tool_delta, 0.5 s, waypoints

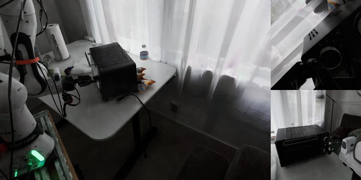R -249 491 723, 92 12 36, -33 73 60, 42. Camera 646, -4 62 78, 100 7 0

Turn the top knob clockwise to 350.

R495499504501500537522
